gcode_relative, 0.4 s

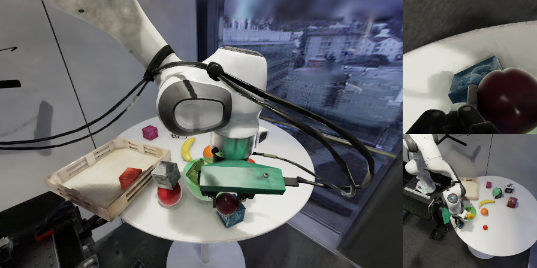R 502 -250 72, 0 0 -100, -66 75 0, 55. Camera 260 -417 429, 60 64 -48, 72 -69 -1

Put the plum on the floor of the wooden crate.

G91 G1 X0.0 Y0.2 Z1.5 A0.0 B0.0 C0.0 S14.7
